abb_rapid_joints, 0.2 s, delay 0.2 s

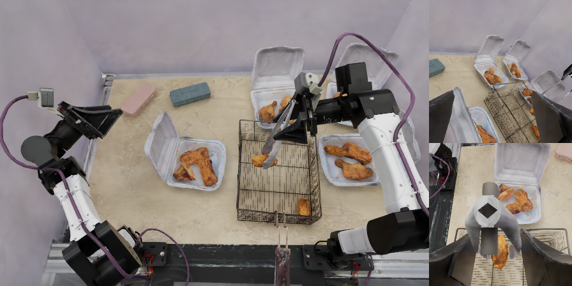R joints 8 81 89 -65 -73 -54, 254 -110 348, 0 97 -25, 100 -2 -4, 49. L joints 39 61 43 46 74 -63, 292 316 377, 80 -59 13, -54 -62 57, 87. Camera -157 3 986, 50 6 -87, 3 -100 -5
T_ROB_R: MoveAbsJ [8.1,81.0,89.0,-64.9,-73.0,-53.6], vmax, fine, tool0;
T_ROB_R: g_MoveTo 49.2;
T_ROB_L: MoveAbsJ [39.0,60.7,43.3,45.8,73.9,-62.7], vmax, fine, tool0;
T_ROB_L: g_MoveTo 87.0;

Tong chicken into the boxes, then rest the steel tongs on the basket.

T_ROB_R: MoveAbsJ [4.2,84.8,90.7,-48.7,-68.5,-40.5], vmax, fine, tool0;
T_ROB_R: g_MoveTo 24.8;
T_ROB_L: g_MoveTo 88.0;
